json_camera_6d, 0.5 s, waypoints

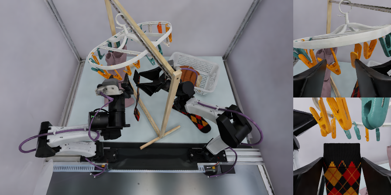R -25 -84 726, -87 -39 -30, 11 -75 66, 72. L -108 -81 627, -6 -98 21, 99 -9 -11, 54. Camera 967, -2 -51 -86
{"right": {"position": [-0.025, -0.084, 0.726], "rotation": [0.483, -0.536, -0.692, 0.109, -0.748, 0.655], "gripper": 0.072}, "left": {"position": [-0.108, -0.081, 0.627], "rotation": [-0.128, -0.204, -0.971, 0.990, -0.089, -0.112], "gripper": 0.054}}

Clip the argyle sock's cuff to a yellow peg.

{"right": {"position": [-0.029, -0.084, 0.727], "rotation": [0.478, -0.538, -0.694, 0.102, -0.751, 0.652], "gripper": 0.031}, "left": {"position": [-0.106, -0.081, 0.627], "rotation": [-0.120, -0.200, -0.972, 0.991, -0.082, -0.105], "gripper": 0.055}}
